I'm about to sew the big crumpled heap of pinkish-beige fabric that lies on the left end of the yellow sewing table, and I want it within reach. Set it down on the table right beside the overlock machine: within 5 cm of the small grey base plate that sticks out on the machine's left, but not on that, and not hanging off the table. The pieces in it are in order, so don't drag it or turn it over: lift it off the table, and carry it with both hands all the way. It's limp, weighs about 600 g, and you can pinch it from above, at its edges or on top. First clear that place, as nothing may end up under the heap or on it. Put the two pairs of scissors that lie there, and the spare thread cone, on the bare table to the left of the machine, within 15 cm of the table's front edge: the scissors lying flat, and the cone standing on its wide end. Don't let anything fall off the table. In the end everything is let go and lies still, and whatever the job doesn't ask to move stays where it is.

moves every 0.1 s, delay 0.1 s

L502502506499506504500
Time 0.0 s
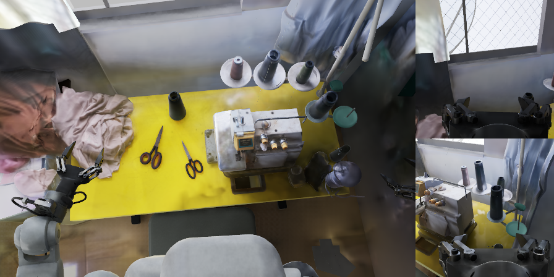C572 R639739302455555570585503553090e619715178 L412739321520521596598505479089e397744169

L503504511497512509500
L501507518496519514500e435454527
L502508522495523517500e427440538
L501513524493524519500
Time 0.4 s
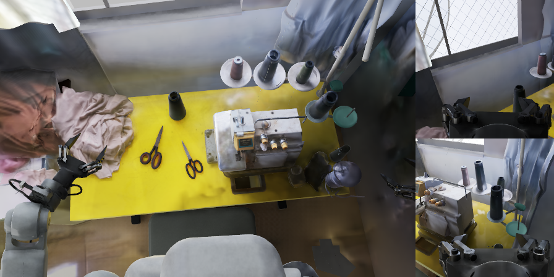C572 R639739302455555570585503553090e619715178 L416740326537528589589518457089e381732178

L502513526493525519500
L508516532492523519500
L513521537490521519500
L522526538487518518500
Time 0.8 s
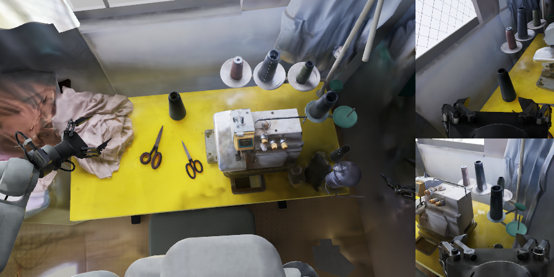C572 R639739302455555570585503553090e619715178 L419744336554545571564532430089e360707200

L510521525490508512500
L518526527489508512500
L531532536485507512500
L541529546485506513500
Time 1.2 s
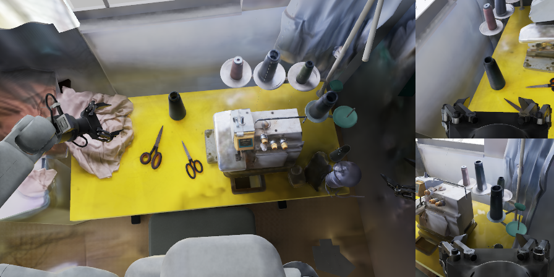C572 R639739302455555570585503553090e619715178 L431754350554568549541529414089e365663241

L540532544485503511500
L540531544486501510500
L539529544487500509500
L538528544487501509500
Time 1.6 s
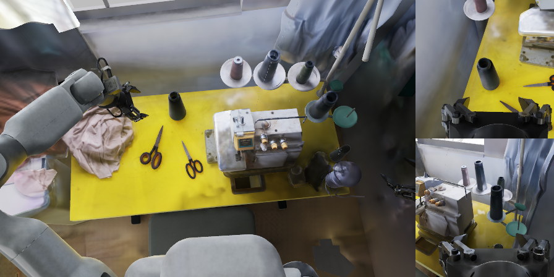C572 R639739302455555570585503553090e619715178 L447766364545584531533517407089e387655275

L529522537490500507500
L522516532493499505500
L507507519497498503500
L501502509
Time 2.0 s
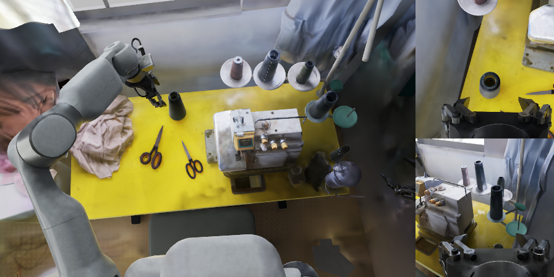C572 R639739302455555570585503553090e619715178 L462776377536592516531504405089e413664296

L497499503
L499499502
hold
hold
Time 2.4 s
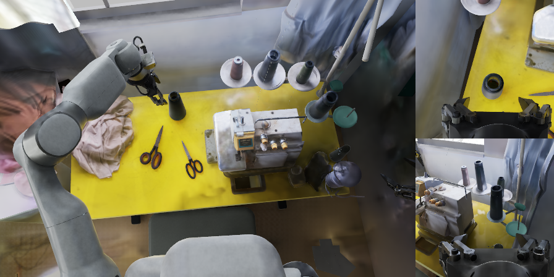C572 R639739302455555570585503553090e619715178 L461776378535592516532505405089e414665297

hold
hold
L505516502
L510532504
L515545503
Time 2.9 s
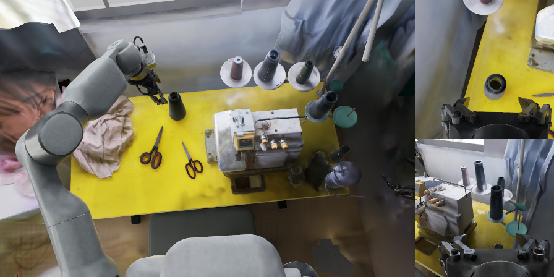C572 R639739302455555570585503553090e619715178 L462777380535592517532505406089e415666297

L516547505
L513539505
L510531504
L506520505
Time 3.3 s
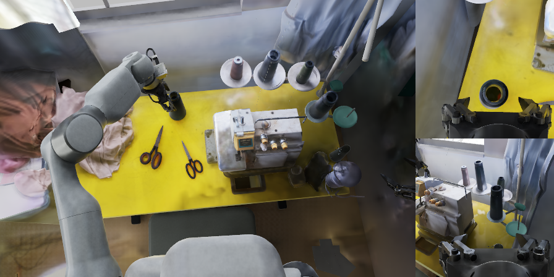C572 R639739302455555570585503553090e619715178 L468796380535592516532504405089e422680302

L505516504
L503508503501501500460
L501503501500501500460e496508499
L500500501500500500460e495505499
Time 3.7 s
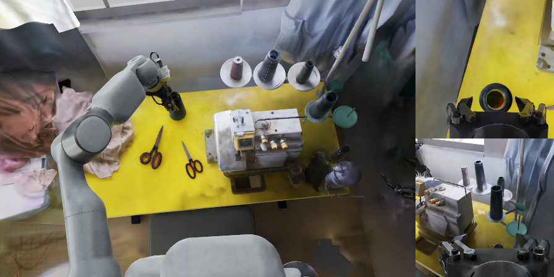C572 R639739302455555570585503553090e619715178 L470802381535592516531505405069e424685302

L501500500500499499460
L500500500500500500460
L500500500500500500460
L500500500500500500460
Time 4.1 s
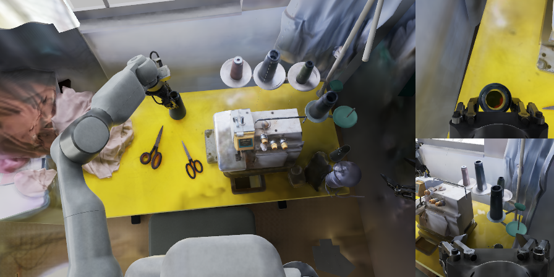C572 R639739302455555570585503553090e619715178 L470802382535592516532505405052e423686302

hold
L500485500
L500470500
L489462484501505502490
L479465466501509505490
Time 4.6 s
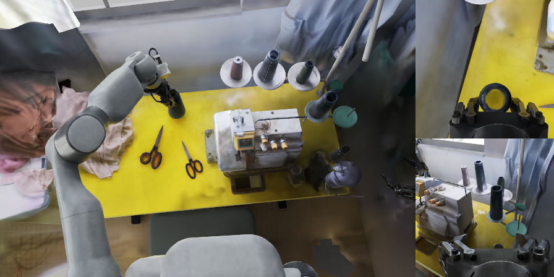C572 R639739302455555570585503553090e619715178 L469795381535592516530505405052e420680301

L470479449501512507490
L469488442501514508490
L467494437499514508490
L468493439500514507490
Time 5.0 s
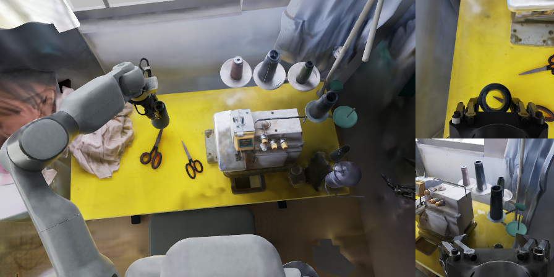C572 R639739302455555570585503553090e619715178 L455786362527595513514510401052e406663292

L466494442500514505490
L464496442499513504490
L461499444499512503490
L460500444499512501490
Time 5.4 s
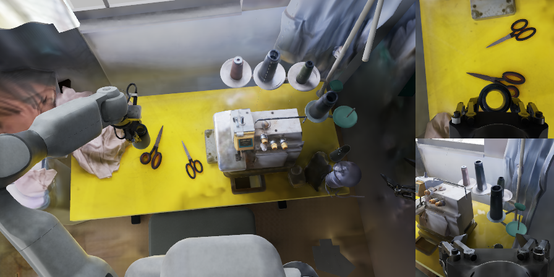C572 R639739302455555570585503553090e619715178 L441784343522597510496511401052e395653281

L459502446498511499490e462496456
L458503448497510497490e462501454
L458505449496509495490
L456506451497509495490
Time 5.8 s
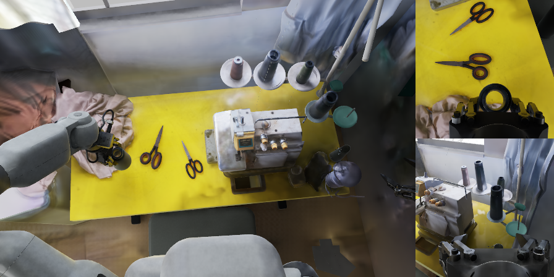C572 R639739302455555570585503553090e619715178 L423785322524597504478509403052e380651265

L455507452497508495490
L454507453496508494490
L454507454496508494490
L452508457497507494490e479521450
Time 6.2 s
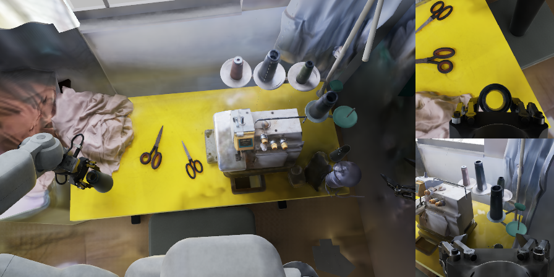C572 R639739302455555570585503553090e619715178 L405788302532595494465506407052e368654245

L463515467498505496490e485523466
L474523478498503497490
L488522490
L494522497
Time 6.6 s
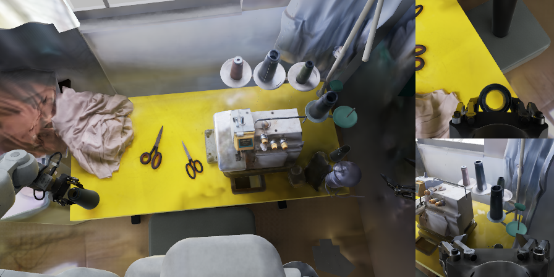C572 R639739302455555570585503553090e619715178 L389794288537592487456505410052e361662232

L500516502
L499513501
L499507501
L499502501
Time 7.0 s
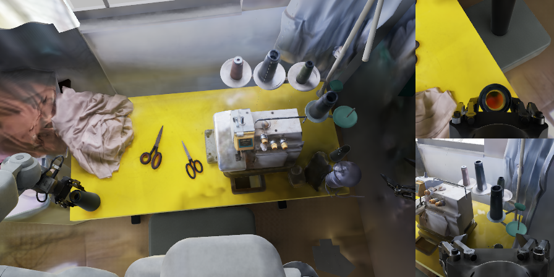C572 R639739302455555570585503553090e619715178 L388801287537592487457504410052e361666235

L500500502501500500537
L500500502501500500537
L500499501500500500532
L500500500500500500514
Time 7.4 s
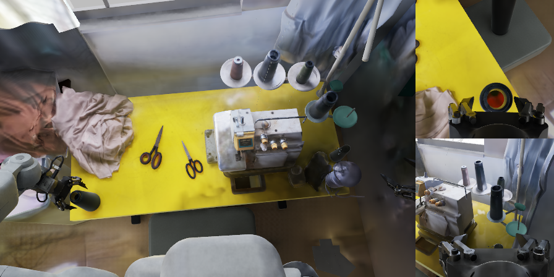C572 R639739302455555570585503553090e619715178 L388802287537592487457505410080e361666235

hold
hold
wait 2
L497486501
L493471503
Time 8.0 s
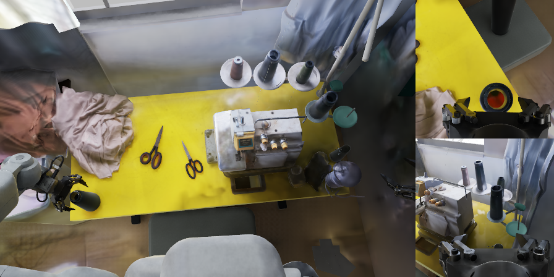C572 R639739302455555570585503553090e619715178 L388801287537592487457505410088e361665234

L491453506
L488442506
L507452516503502498460
L527467524505504495460e500499495
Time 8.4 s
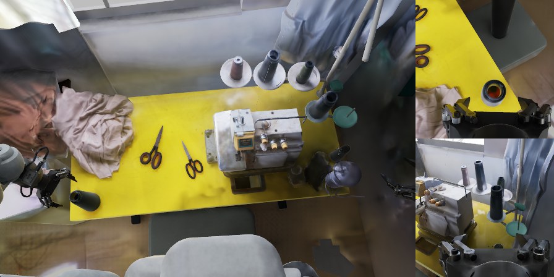C572 R639739302455555570585503553090e619715178 L385782290538592487457506410083e362658229

L548490525505506491460e495516507
L557506530506506490477
L561515526505507491488
L560516525505508492500
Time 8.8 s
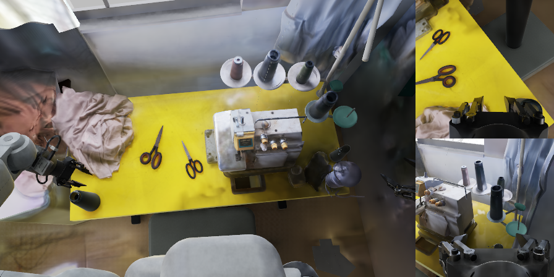C572 R639739302455555570585503553090e619715178 L404779301547588492452518414038e362660234

L560517525504509494500
L560518524503510497500e516506552
L559519524503512500500e522507556
L559520524503512501500
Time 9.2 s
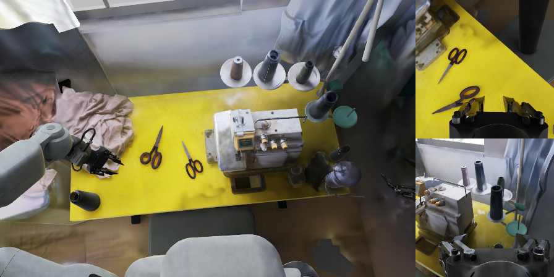C572 R639739302455555570585503553090e619715178 L428786312552585491443527423036e369661254

L558522524502513504500
L557523523502514506500
L558524523502516508500
L557524523502516509500
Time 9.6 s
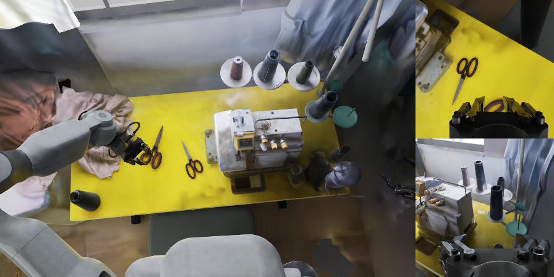C572 R639739302455555570585503553090e619715178 L449794320546588485429526434036e383663275

L555524523502516510500
L554523523502515510500
L543518520502511508500
L533514516502508506500e533522518
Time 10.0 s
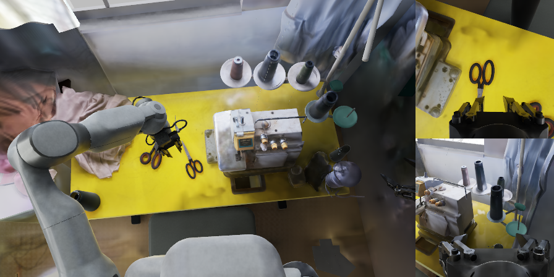C572 R639739302455555570585503553090e619715178 L474804329527594479412515455036e411669296

L515508509501504503500e512516508
L508502502
hold
hold
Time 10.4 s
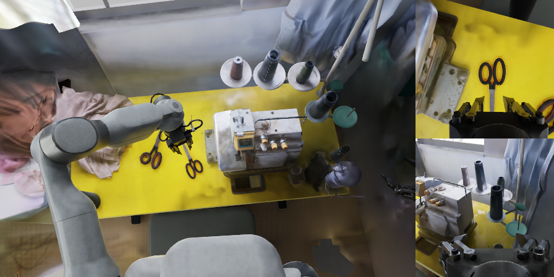C572 R639739302455555570585503553090e619715178 L480807332522595479409512460036e419674300

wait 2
L503513498
L505527496
L507538492
L507541492e503539504
L505533494500501501500e499536501
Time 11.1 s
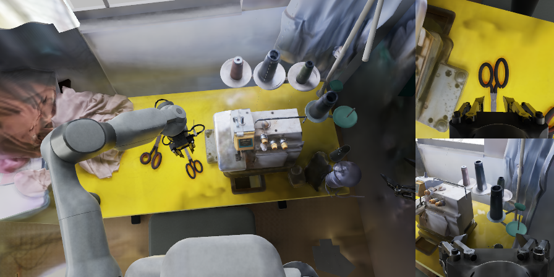C572 R639739302455555570585503553090e619715178 L482815331523595479409513460036e421679301

L505523494
L505515498
L504514498
L502510498500500500464e497513499
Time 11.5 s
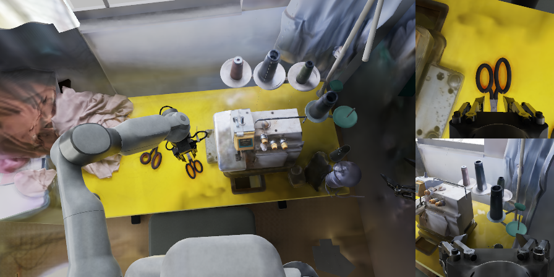C572 R639739302455555570585503553090e619715178 L484826329522595479409512461036e421690302

L500506499500500500464e495511498
L501503499499500499476
L501502498499500500482
L500501498500500500482
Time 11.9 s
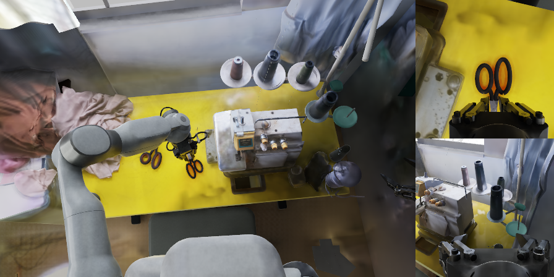C572 R639739302455555570585503553090e619715178 L484828329522595479409512461019e421693301

L500499498500500500482
L500499498
hold
hold
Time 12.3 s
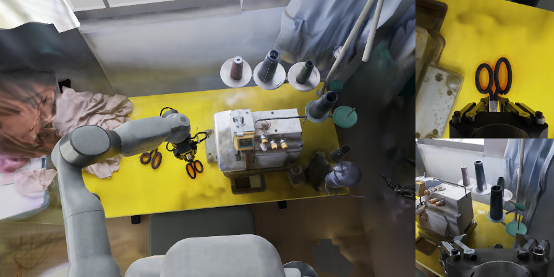C572 R639739302455555570585503553090e619715178 L484828328522595479409512461019e420693301

hold
L500485500
L500470500
L485463490501488499490
L470465475500477499490
L456477460499470498490
